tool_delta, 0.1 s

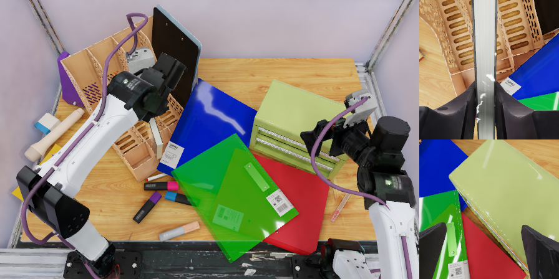R 268 703 447, -40 31 86, 92 12 39, 91. L -167 703 516, -30 69 66, 93 6 36, 18. Camera 972, -1 86 51, 100 1 0

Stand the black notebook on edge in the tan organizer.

R500500500 L524503499503505488482
